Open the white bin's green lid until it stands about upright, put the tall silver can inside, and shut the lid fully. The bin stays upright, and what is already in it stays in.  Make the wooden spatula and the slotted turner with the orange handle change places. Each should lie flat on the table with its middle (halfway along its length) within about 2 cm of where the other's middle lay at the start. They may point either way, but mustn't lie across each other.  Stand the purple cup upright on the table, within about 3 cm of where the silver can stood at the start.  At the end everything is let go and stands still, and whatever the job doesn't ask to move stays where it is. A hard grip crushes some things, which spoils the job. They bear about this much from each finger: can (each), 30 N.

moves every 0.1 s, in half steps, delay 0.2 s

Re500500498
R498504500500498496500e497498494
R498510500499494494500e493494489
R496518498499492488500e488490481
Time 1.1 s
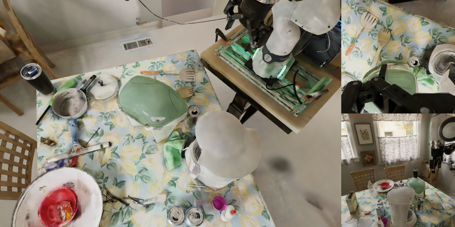C562 R551626378492599512558514420088e647557448

R494524499498488482500e481484472
R490530499495484476500e475480463
R486534500493482473500e468478455
R482538498490480469500e460474448
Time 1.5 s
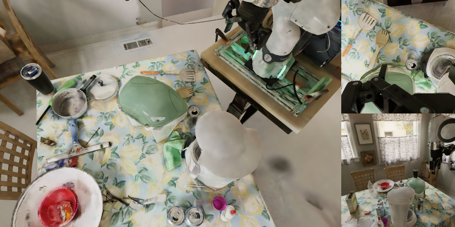C562 R551629378496599512561512422088e645556446

R477540495486478467500e451474445
R475542493484476466500e441472443
R471546493480476464500e432472440
R469548494475474463500e424474439
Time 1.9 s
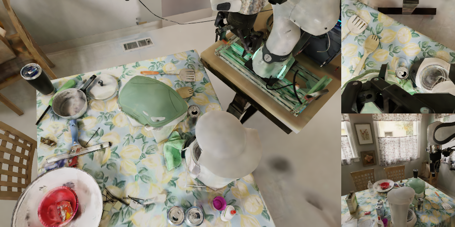C562 R550635379509599509570500428088e641553440

R465550494469474463500e416476440
R461552495465474464500e409480442
R457554495461476464500e401484447
R455556495456476467500e394488452
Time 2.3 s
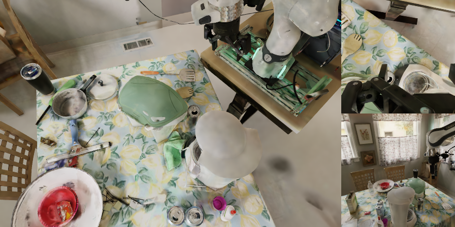C562 R547643379526596500576479439088e632550433

R451556496452478469500e388494457
R449556498447480474500e383500464
R446556502443482479500e382506472
R442558505440486483500e379512480
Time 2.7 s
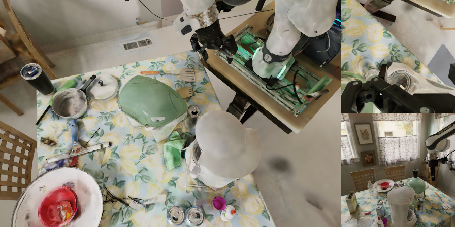C562 R542653379542589485577456454088e619548427

R439558509438488487500e378518490
R437558512437492491500e377524499
R435558514437494497500e380530504
R434558518438498503500e383534512
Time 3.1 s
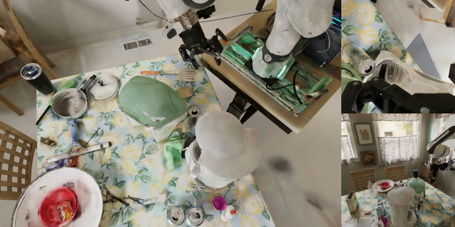C562 R535662381551578465576440475088e603549424

R434556522438500507500e388538521
R435556526439504511500e393542529
R435554528439506515500e399546534
R437552528444508519500e406550539
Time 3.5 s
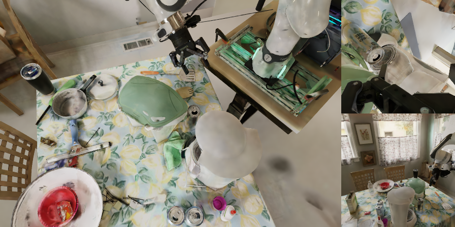C562 R527672385550566444577436494088e588554425

R439550529446510523500e414550542
R442548533451512524500e423550545
R446546535455514526500e431550547
R448544536459514525500e439550548
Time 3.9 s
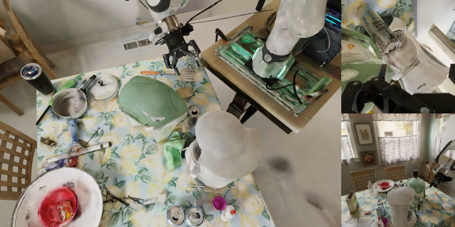C562 R519682390541554426582444505088e575560430

R452540536463514527500e447548545
R456534535469514526500e455544542
R462530533473514523500e462540539
R467522528476512521500e470534534
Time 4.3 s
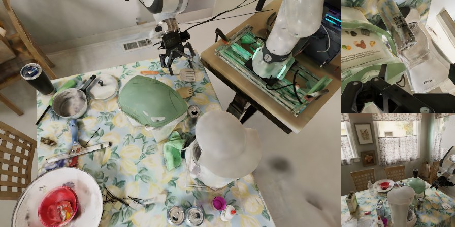C562 R513691396530544415589455508088e566567437

R471516524480510518500e475530529
R476510519484508516500e483524524
R481502512487506512500e488516518
R485494506489504507500e493510511
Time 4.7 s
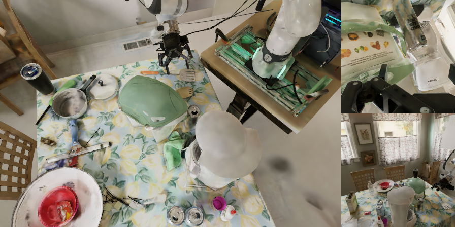C562 R510696400521539410593464506088e562571441

R488490501491504505500
R490488501493502505500
R492488501495502505500
R492488501495502505500
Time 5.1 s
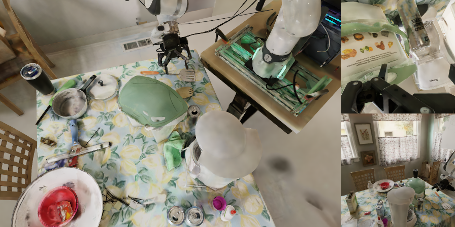C562 R509697401519537409594466506088e560573442

R494490503494502503500
R496492502
R498496504
hold
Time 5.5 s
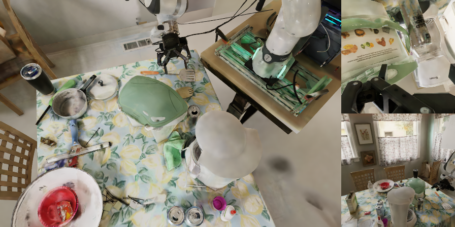C562 R508696401518535408595468506088e560573443

hold
hold
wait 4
R494514485500500500460
R488528471500500500460
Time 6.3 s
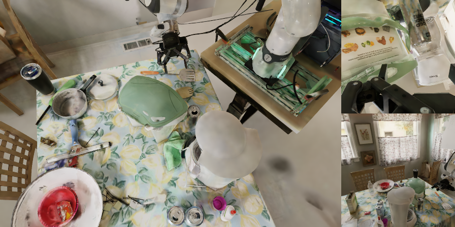C562 R508696402517534408595468506088e560573443

R483542460502498500460
R480554452502498500460
R476560451504498502460
R474562451504498502460
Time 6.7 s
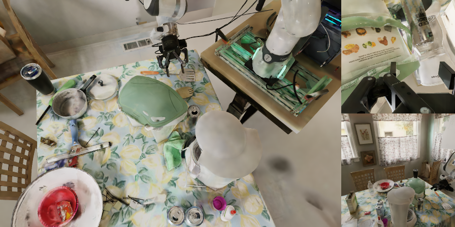C562 R506698398517533407595468506059e558575443

R472556453504498502460
R470550455504498502467
R471540459504500502477
R471534463506500501488
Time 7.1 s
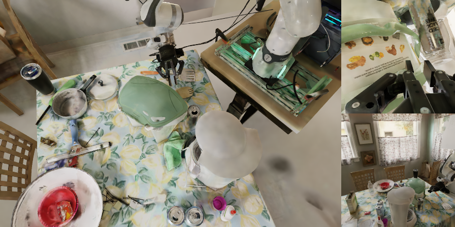C562 R504705391519533407594468508017e553580441

R472528465506500501500
R472524465506502501500
R477498475
R484476484506502499500
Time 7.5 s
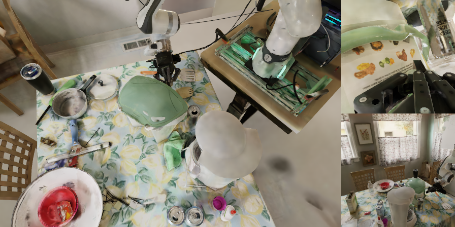C562 R500708385519532407595469508000e550584439

R491458495506502499500
R498442504506502497500
R505430507506502497500
R515420510505502495500
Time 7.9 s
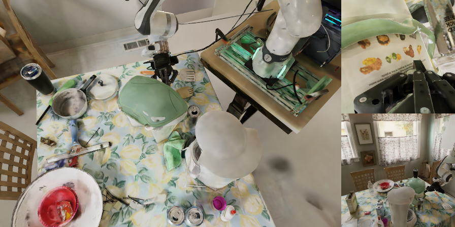C562 R498707383518533407595470508000e550584438

R524398511507502495500
R528376513507504495500
R523356505515508494500
R520344498523512493500
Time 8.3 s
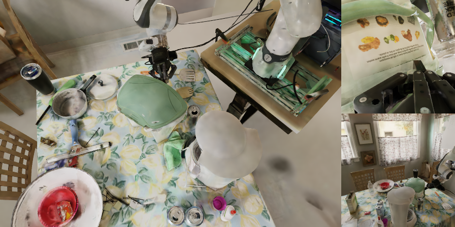C562 R496698384517533407595470507000e555578438

R514346482533518492500
R511354471539524493500
R503374459548528494500
R498390452552532496500
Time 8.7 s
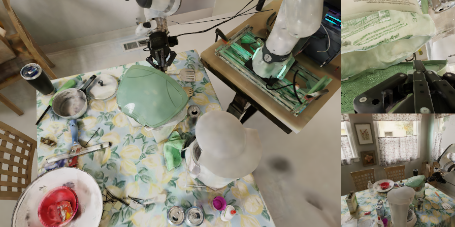C562 R494677383513539409595468500000e568565434

R494406446554532496500
R492418447554532496500
R486430447556530497500
R480438450556528499500
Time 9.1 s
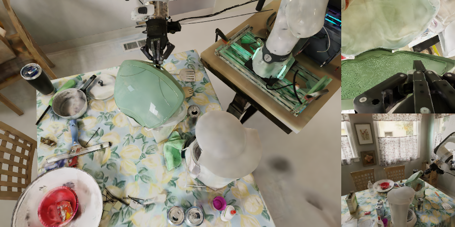C562 R489659375503557418593469481000e586554427

R470444447557526501500
R459444444555526502500
R448446440553524502500
R442450438551522504500
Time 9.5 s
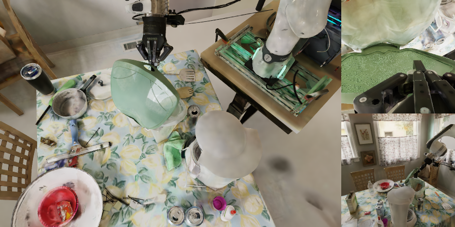C562 R486650365496577436590475463000e596551422

R450462452537518504500
R441472449537516506500
R435480447541516507500
R433484442539514507500
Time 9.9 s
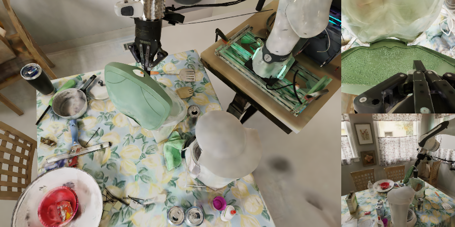C562 R482643357492589455587484453000e597551419

R435482429533512508500
R451486447521510506500
R464490470512508503500
R489490511508506501500
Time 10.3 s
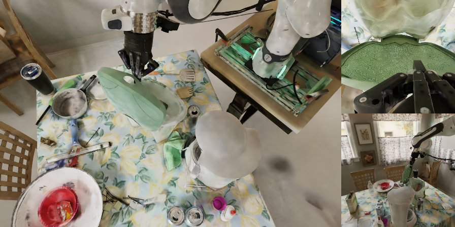C562 R475640349487596474584497446000e589553416

R511484543506504499500
R532480567508504501500
R546474579508502501500
R558474580508502501500
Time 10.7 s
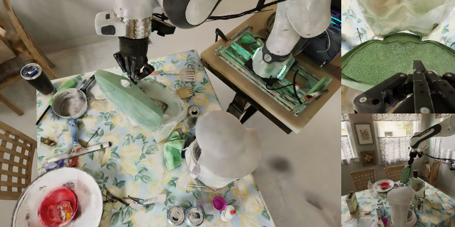C562 R473641349488597478583497444000e587555416

R554476562
R551480552
R548484545
R543488543
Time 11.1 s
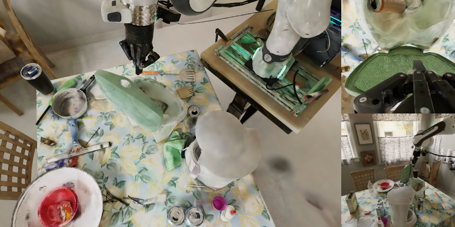C562 R476638357489597481582498443000e592553417

R539488540502498502500
R534488534
R532488528
R529488527
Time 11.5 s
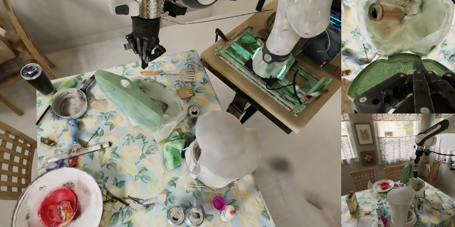C562 R481637363489598482582498443000e597551418

R527490525
R527488527
R525488523
R520490518
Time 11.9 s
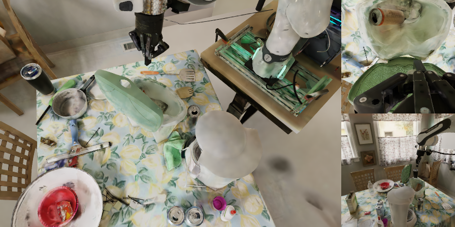C562 R483637366490598482583498444000e600550419

R518490512
R515492510
R513492509
R513492509
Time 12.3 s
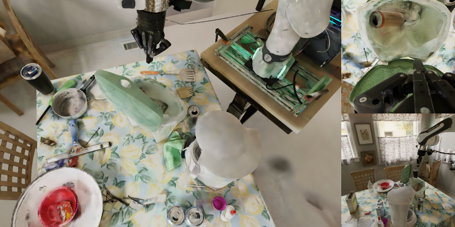C562 R484636367490598482583498444000e602550419

R511492507
R509494505
R504496502
hold
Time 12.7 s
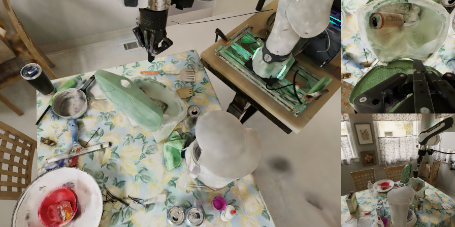C562 R486636368489598482583499444000e604549420

R496502498
R492504497
R492502497
R494502497
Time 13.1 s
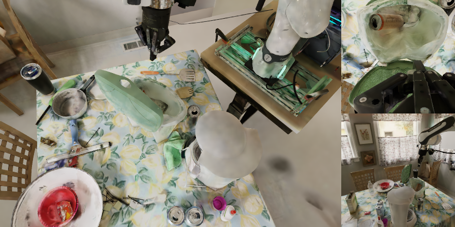C562 R487635369489598482583499444000e605549420

R494502497
R496502497
R496502497
R496504497
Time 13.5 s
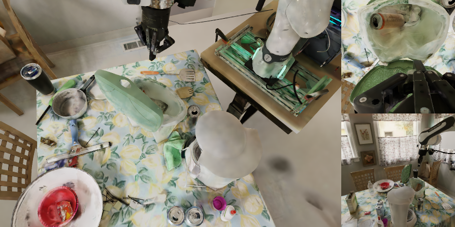C562 R486635369488598482583500444000e605549420

R515526494504508498514
R535548490505516495510
R537548492505518495508
R550556494507522495512
R556558497509526495514
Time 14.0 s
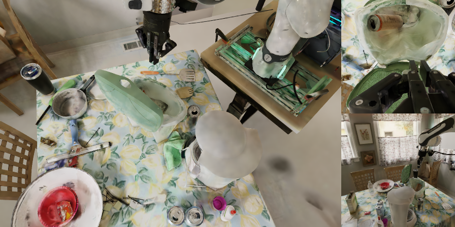C562 R488639367489598483581499442011e605549419

R564562500511528495512
R551544506510522497500
R553544508512522499514
R557546507512526499514
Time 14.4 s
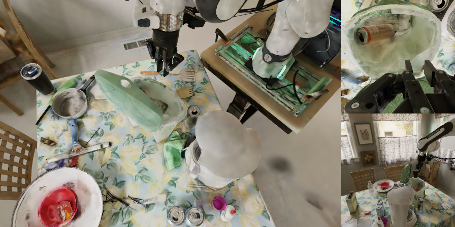C562 R494648365492598484576496435024e606549419

R565556504514528498512
R553540506512522499500
R555542506512522499515
R555544506512524499515
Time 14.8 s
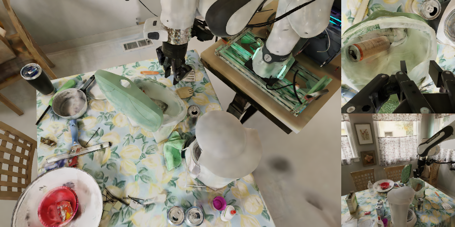C562 R503658364495599488568495426038e607549418

R563554503512528499512
R549540504512522501500
R549546502512522501514
R549550502512524499515
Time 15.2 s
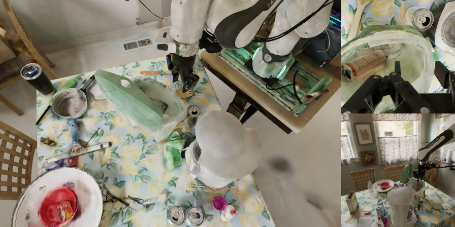C562 R509665363497600491560495420053e608549417

R554560500512526497513
R542548501510520499500
R534556498510518499508
R530566498508516499508
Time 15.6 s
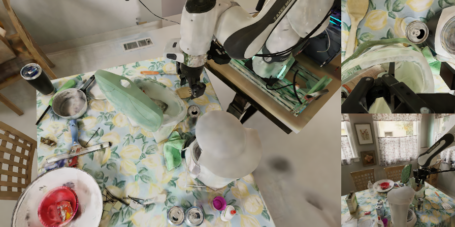C562 R517673363499600495551496414068e608549416

R528574497508516499506
R524564497508512499500
R516558496506508499500
R506550497504506502500
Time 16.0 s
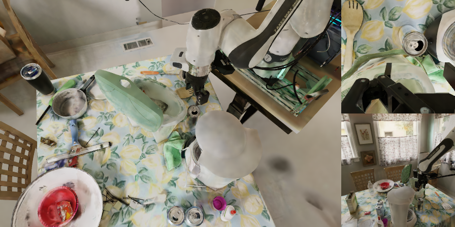C562 R523684362500600498544498410076e604550415

R502546498504504502500
R502540498
R500534500
R498528500
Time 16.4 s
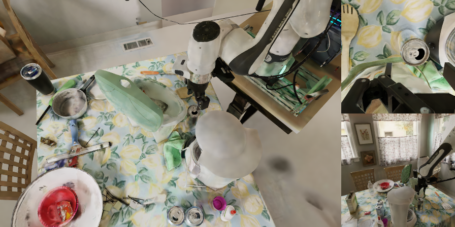C562 R525692362501600498542498409076e598551415

R498524502
R496520502
R497520504504502503500
R497520504504502503500
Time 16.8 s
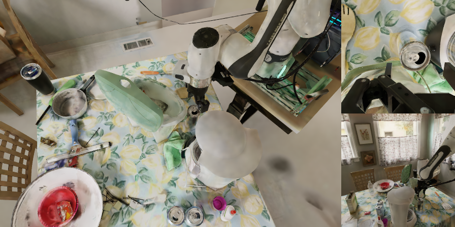C562 R525696361501600498542498409076e594552414

R497516506504504503500
R497510506
R495504507
R495500507
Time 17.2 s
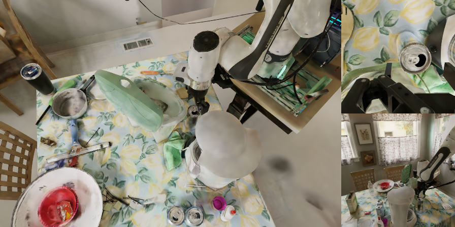C562 R526698361501600498542498409076e592553414

R495500507
R497500504
hold
hold
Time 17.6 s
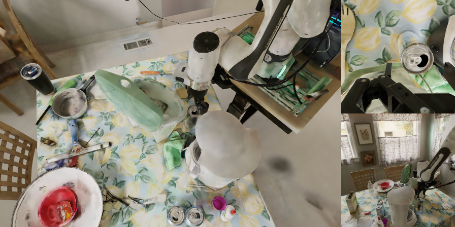C562 R525699362500600499541499409076e591553414

hold
hold
hold
hold
